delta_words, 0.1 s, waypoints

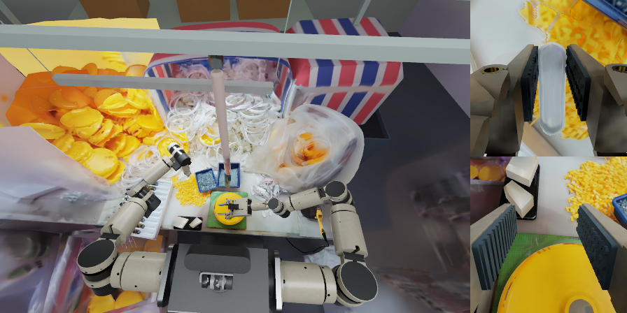R -80 1048 260, -80 60 7, 4 -7 100, 40. L -306 1139 505, 0 100 -1, 72 -1 -69, 18. Camera 1219, 0 88 48, 100 0 0

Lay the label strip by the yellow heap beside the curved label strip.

R left 1 down 21 away 12 tipnear 4 cw 13 tipright 8 L right 18 up 13 near 29 ccw 17 close 5
